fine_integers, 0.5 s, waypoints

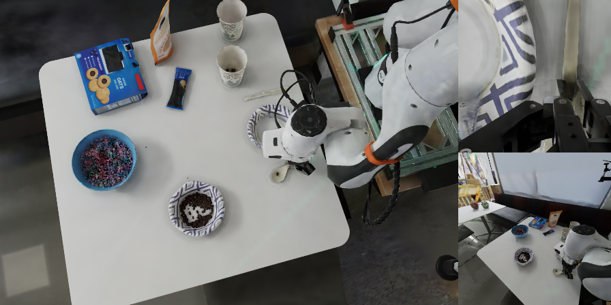R 343 140 16, -4 -1 -100, -49 87 0, 11. Camera 590 391 1126, -7 -28 -96, -97 26 0
34261,13961,1628,7785,-30032,82,1078

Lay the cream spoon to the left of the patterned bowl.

36357,15680,2152,8158,-30409,-34,2960
